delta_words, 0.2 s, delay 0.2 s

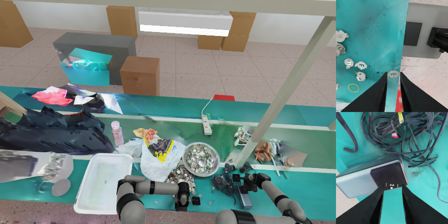R 534 1096 418, 0 100 0, 27 0 96, 29. L 107 1129 318, 0 100 0, 0 0 -100, 20. Camera 1170, 2 71 70, 100 -3 0

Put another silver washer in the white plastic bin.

R left 49 up 60 near 7 cw 1 open 1 L left 51 up 77 away 14 tipaway 0 close 11
